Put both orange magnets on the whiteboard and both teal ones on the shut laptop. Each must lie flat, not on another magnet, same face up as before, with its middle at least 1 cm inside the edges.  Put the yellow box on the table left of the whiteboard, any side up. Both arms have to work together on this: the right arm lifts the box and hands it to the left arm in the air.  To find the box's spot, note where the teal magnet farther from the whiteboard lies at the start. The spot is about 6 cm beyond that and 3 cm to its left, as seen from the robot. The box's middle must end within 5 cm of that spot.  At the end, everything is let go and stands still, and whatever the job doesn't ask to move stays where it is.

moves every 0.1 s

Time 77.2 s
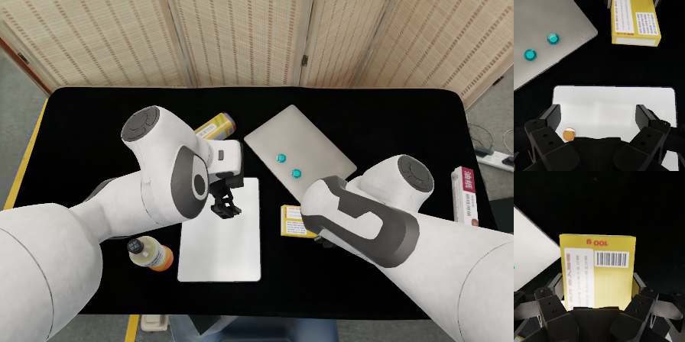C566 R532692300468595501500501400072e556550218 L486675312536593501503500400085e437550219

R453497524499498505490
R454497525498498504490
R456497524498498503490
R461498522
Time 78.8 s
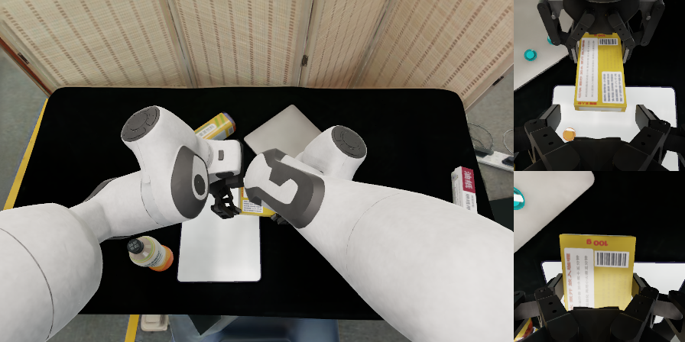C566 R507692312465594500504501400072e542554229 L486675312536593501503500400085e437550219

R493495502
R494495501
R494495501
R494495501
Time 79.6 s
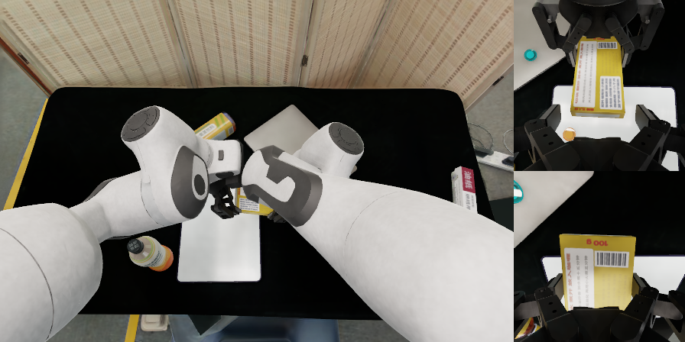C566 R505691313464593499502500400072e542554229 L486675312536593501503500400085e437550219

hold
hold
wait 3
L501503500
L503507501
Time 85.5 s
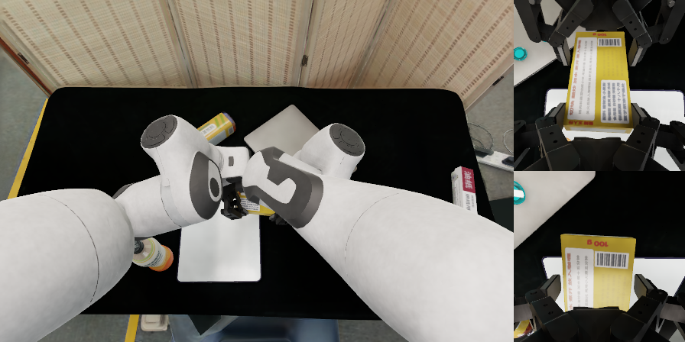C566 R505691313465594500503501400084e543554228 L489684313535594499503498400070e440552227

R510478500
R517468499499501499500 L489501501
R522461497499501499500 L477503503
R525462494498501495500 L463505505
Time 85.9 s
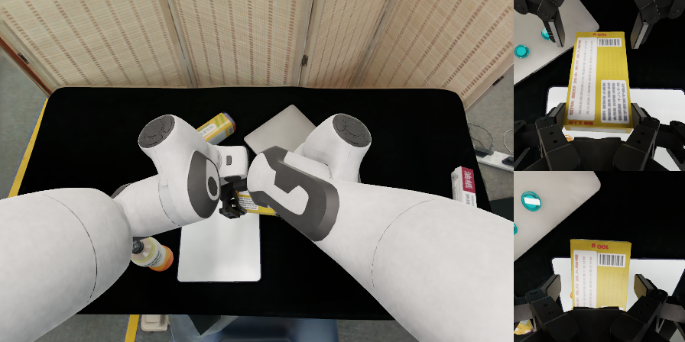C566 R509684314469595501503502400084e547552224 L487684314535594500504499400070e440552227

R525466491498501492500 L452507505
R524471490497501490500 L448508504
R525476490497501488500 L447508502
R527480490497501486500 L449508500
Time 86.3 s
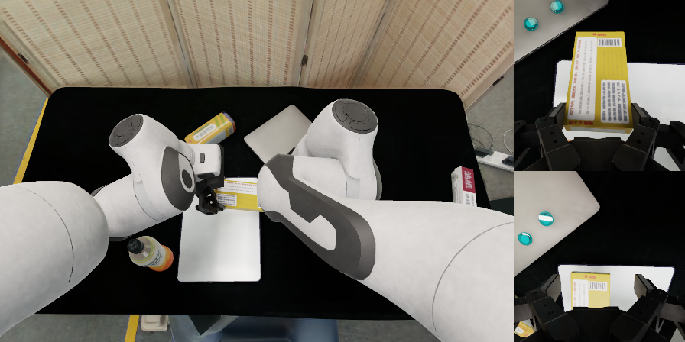C566 R516675314480598502504503400084e554550217 L472686317534594502505500400070e437552228

R529482491497502486500 L451508500
R527485491497502487500 L451509499
R526487491497502489500 L451509499499503499490
R525489492497502490500 L452510499499503499490
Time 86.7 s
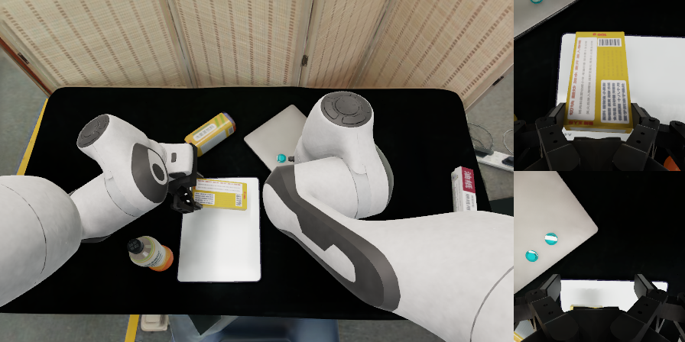C566 R522671313493600503504503400084e557549213 L458688318535594502505501400070e434552229

R522491493497502492500 L451511499499503498490
R519493494497501494500 L451511498498503497490
R517494494497501496500 L453511498498502496490
R513496495497501497500 L453510499498502495490
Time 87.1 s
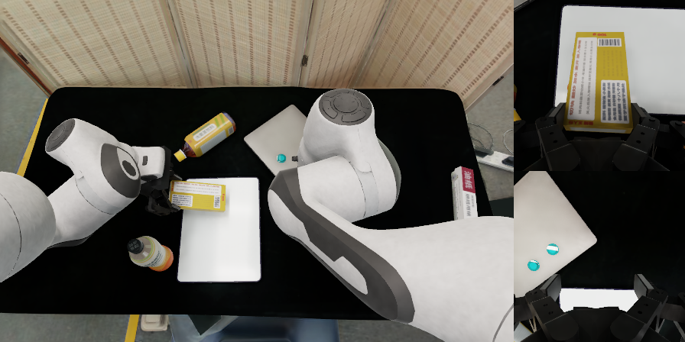C566 R526669312498600503504503400084e559549211 L443690318536593502505500400070e431553230

R511497495497502498500 L454509500499502493490
R508498495497502498500 L455508501499502492490
R507499495497501498500 L455508500500502491490
R507499496497501499500 L456508499500502490490
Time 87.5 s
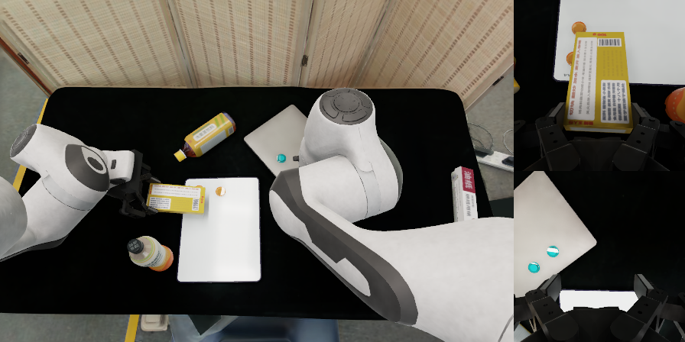C566 R527668312499600502504502400084e559549211 L428692317540592502504500400070e428554233

R507499496497501499500 L457508499500501490490
R506499497 L457508497500501489490
R504498499 L457508496500501488490
R501498500 L458508494500501488490
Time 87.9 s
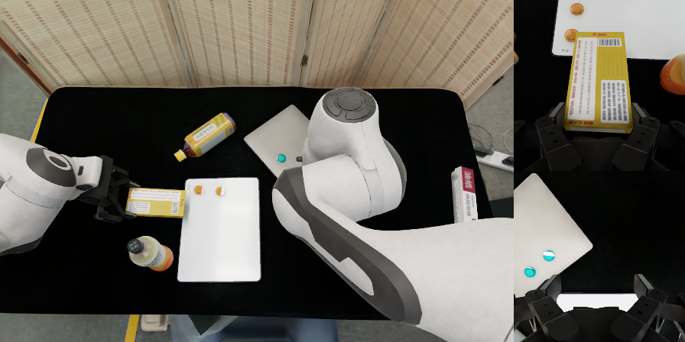C566 R529668311500600500502500400084e559549211 L414694314547588501505499400070e423555237

R499499501 L458508492501501488490
R499499502 L459508490501501488490
R499500502 L460507489501501488490
R500500502 L461507486501501488490
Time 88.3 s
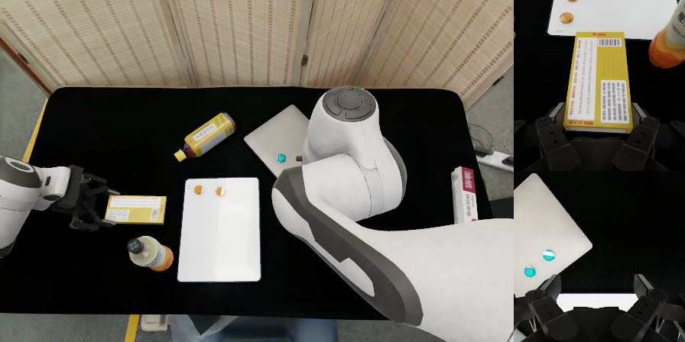C566 R529668311500600500503500400084e559549210 L401696309554584502505499400070e418558240

L461507484501501489490
L462507482501501489490
L463507479501501490490
L464508476501502490490
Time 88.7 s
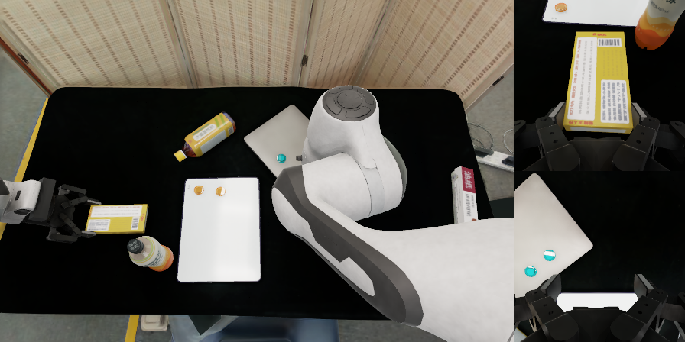C566 R529668311500600500503500400084e559549210 L389698303560580503506499400070e412561243

L466508474501502490490
L468511470501502492490
L469513467501502493490
L472514467501503494490
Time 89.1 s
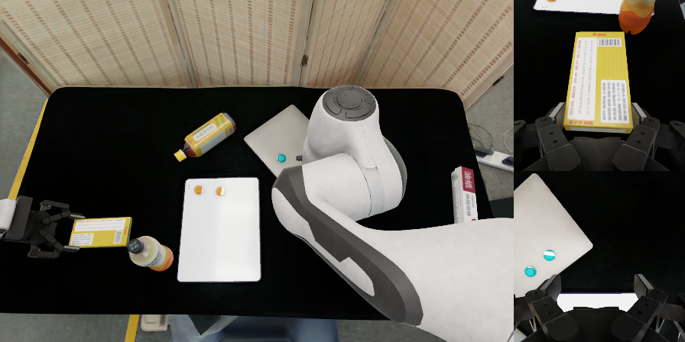C566 R529668311500600500503500400084e559549211 L379701294564577504506499400070e406564245

L481510476501503495490
L486511480501503495490
L491512484501503496490
L493513485501503496490
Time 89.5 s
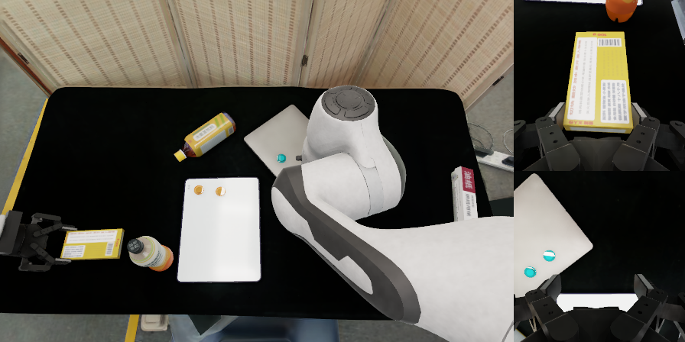C566 R529668311500600500503500400084e559549211 L374704287565576503506499400070e403566246

L494513485501502496490
L495512488501502497490
L496511491501502497490
L497511494501502497490
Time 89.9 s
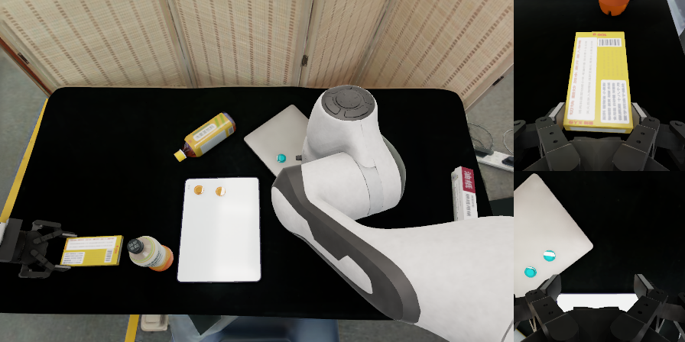C566 R529668311500600500503500400084e559549211 L373708284566576502505499400070e401568248

L497511496501502498490
L497510497502501498490
L498510498502501498490
L498510498502501498490
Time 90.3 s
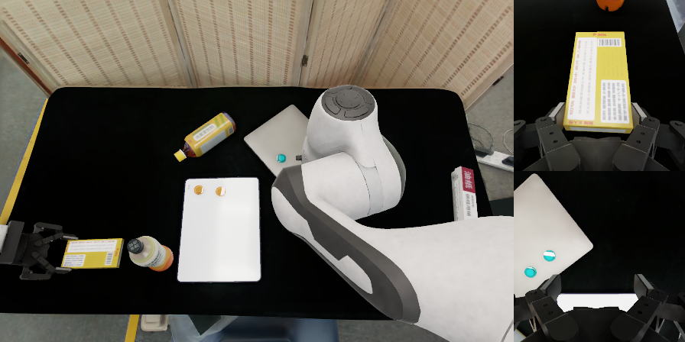C566 R529668311500600500503500400084e559549211 L373710283566575501504498400070e400569249

L499508500502501498490
L499506501503500498490
L499504501503500498490
L500503502503500498490
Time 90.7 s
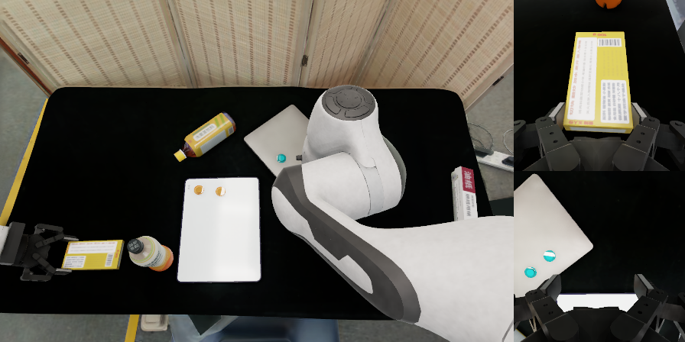C566 R529668311500600500503500400084e559549211 L372711282566575501504498400070e399570250

L500503502503500498490
L500503502503500498490
L501503502502500498490
L501502502
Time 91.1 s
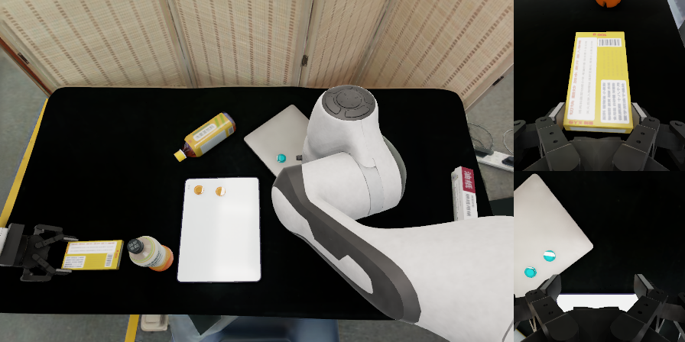C566 R529668311500600500503500400084e559549211 L372712282566575502504499400070e399570250

L502501502
L502499502
L502498502
L501498501
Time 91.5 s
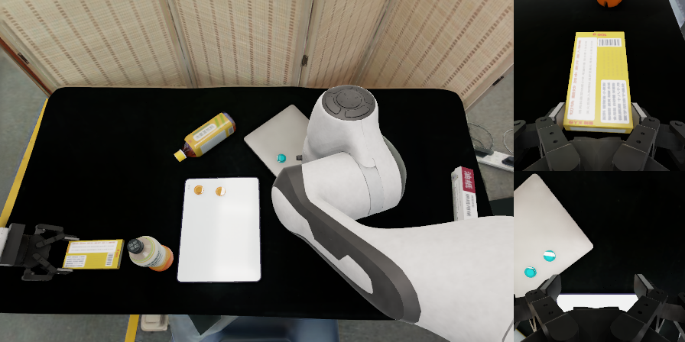C566 R529668311500600500503500400084e559549211 L372712283567574502503500400070e398571250

hold
hold
hold
hold
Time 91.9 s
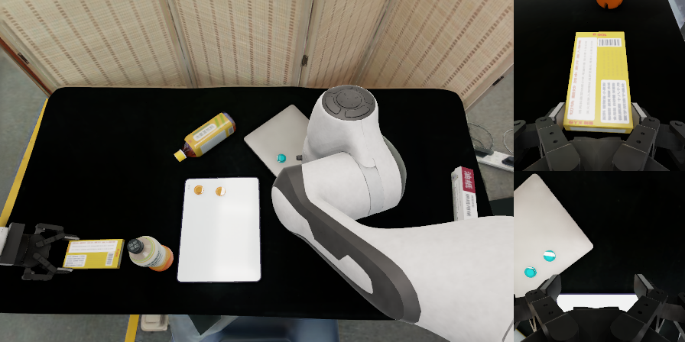C566 R529668311500600500503500400084e559549211 L372712283567574502503500400070e398571250

hold
L500500499500499500515
L500500499500500500515
L500500499500500500515
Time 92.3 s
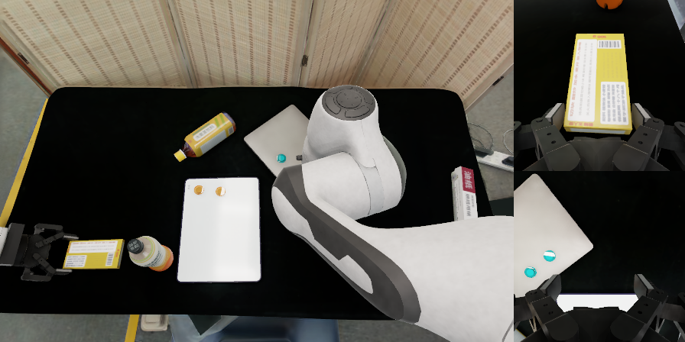C566 R529668311500600500503500400084e559549211 L373712283567574503504500400080e398571250

L500500499500500500509
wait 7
L499493500
L499485500
L497474500
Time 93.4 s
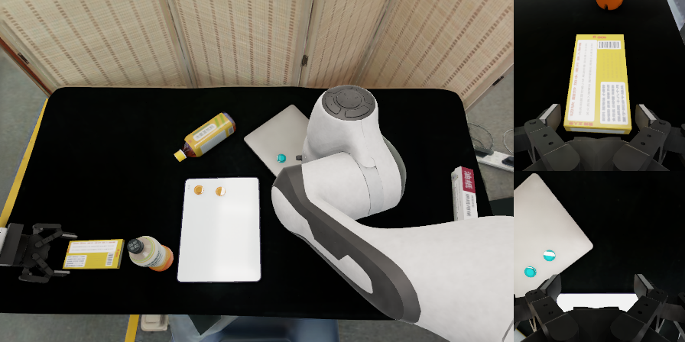C566 R529668311500600500503500400084e559549211 L372711283568574503504500400085e398570249

L496465500
L492459499
L491457498
L488458497
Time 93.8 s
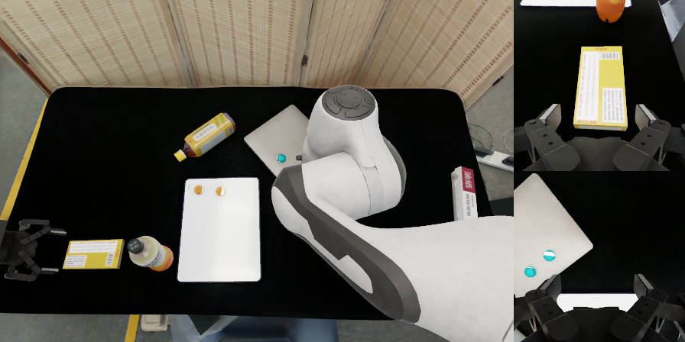C566 R529668311500600500503500400084e559549211 L369701284568573504504502400085e400567245

L487460497
L491471497
L495482497
L499491496
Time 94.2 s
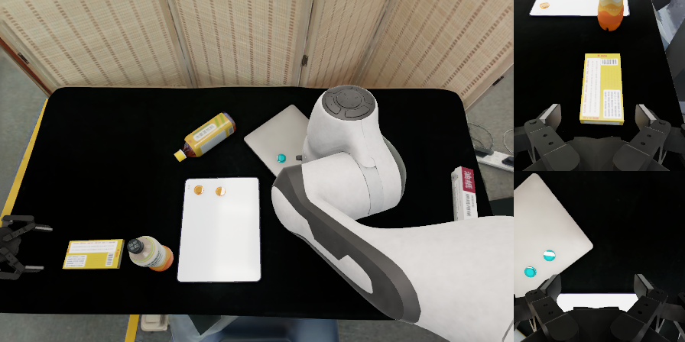C566 R529668311500600500503500400084e559549211 L366694284567574505504503400085e401564242

L501496496497500501500
L502497496497500501500
L502497496497500501500
L502497497
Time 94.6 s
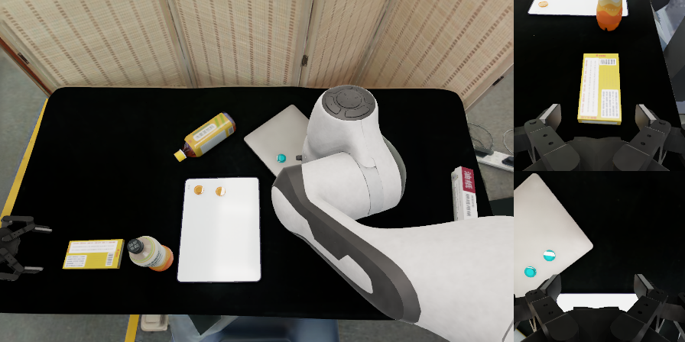C566 R529668311500600500503500400084e559549211 L366694283567574503504501400085e401564241

L502497498
L502497499
L503498500
L503499500
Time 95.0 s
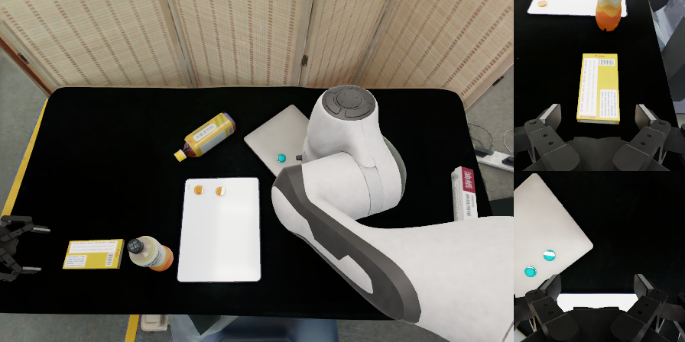C566 R529668311500600500503500400084e559549211 L366692283567574503504500400085e401563241

L503500500
L503501500
L502501500
hold
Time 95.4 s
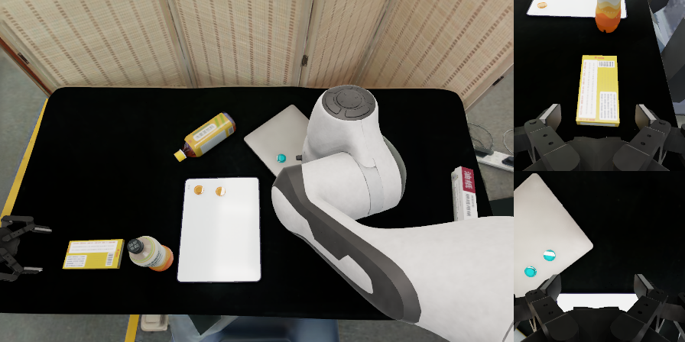C566 R529668311500600500503500400084e559549211 L367692283567574503504500400085e402563241

hold
hold
hold
hold
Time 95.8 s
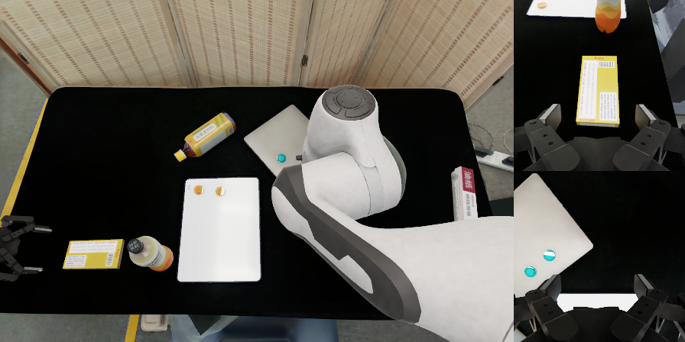C566 R529668311500600500503500400084e559549211 L367692283567574503504500400085e402563241

hold
hold
hold
hold
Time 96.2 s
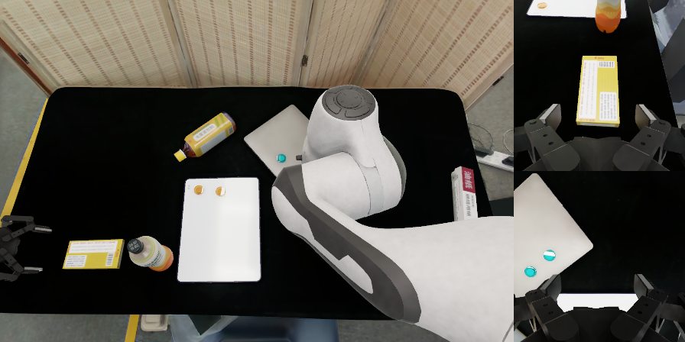C566 R529668311500600500503500400084e559549211 L367692283567574503504500400085e402563241

hold
hold
hold
hold
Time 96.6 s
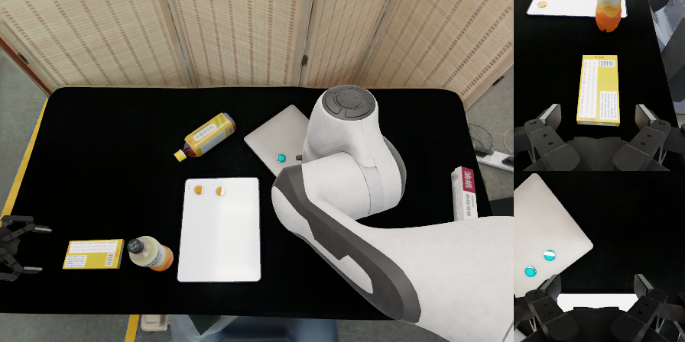C566 R529668311500600500503500400084e559549211 L367692283567574503504500400085e402563241

done
